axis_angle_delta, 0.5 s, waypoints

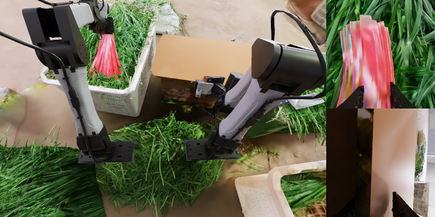R 337 -240 303, 87 23 -44, 46 -7 88, 31. L 614 259 392, 70 -1 -71, -1 -100 1, 24. Camera -83 -8 840, 44 -2 -90, -2 -100 0

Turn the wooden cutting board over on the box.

right position: -1.4 -1.0 -2.4; rotation: -0.06 0.84 -0.54 8.0; gripper: 2.9
left position: 0.0 0.0 0.0; gripper: 0.0
